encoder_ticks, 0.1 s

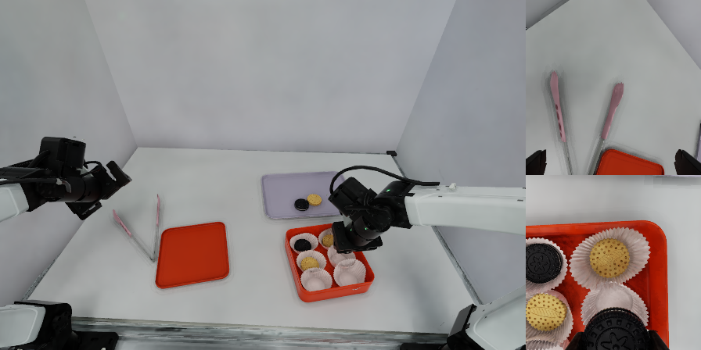R joints 45 84 52 -42 13 35, 239 -216 88, 35 4 -94, 14 -99 1, 46. L joints -5 62 46 -30 -2 -46, 314 389 182, 69 0 -72, 49 -73 47, 96. Camera -167 -9 655, 76 1 -64, 3 -100 1
2559,3001,2640,1573,2201,2446,46,1997,2749,2567,1705,2020,1520,96

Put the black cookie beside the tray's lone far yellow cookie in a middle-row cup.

2575,2974,2630,1573,2226,2474,30,1997,2749,2567,1705,2020,1520,96
